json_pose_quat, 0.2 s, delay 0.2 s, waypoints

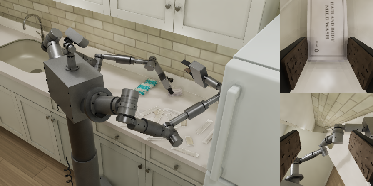R 592 -143 384, 2 100 1, 42 0 -91, 59. L 704 91 40, 42 -20 -88, -43 -90 0, 46. Camera -553 -1268 1275, 48 67 -56, 81 -59 0
{"right": {"position": [0.592, -0.143, 0.384], "rotation": [0.692, -0.689, -0.145, -0.160], "gripper": 0.059}, "left": {"position": [0.704, 0.091, 0.040], "rotation": [0.051, 0.946, -0.216, 0.235], "gripper": 0.046}}

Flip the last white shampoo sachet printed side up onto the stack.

{"right": {"position": [0.590, -0.139, 0.381], "rotation": [0.688, -0.693, -0.148, -0.155]}, "left": {"position": [0.704, 0.092, 0.038], "rotation": [0.051, 0.946, -0.219, 0.235], "gripper": 0.055}}
